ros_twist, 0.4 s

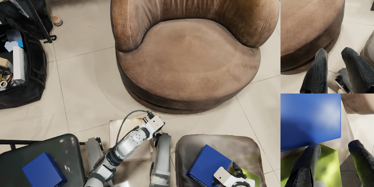R 162 -402 547, 63 -9 -77, 64 -50 58, 37. L 355 -113 562, 58 -64 -51, -78 -62 -11, 17. Camera 64 -18 1524, 40 0 -92, 2 -100 1

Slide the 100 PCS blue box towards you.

right_twist: {linear: {x: -0.030, y: -0.012, z: -0.009}, angular: {x: -0.11, y: 0.08, z: -0.02}}
right_gripper: {position: 0.037}
left_twist: {linear: {x: -0.035, y: -0.027, z: -0.019}, angular: {x: 0.30, y: -0.13, z: -0.18}}
left_gripper: {position: 0.016}
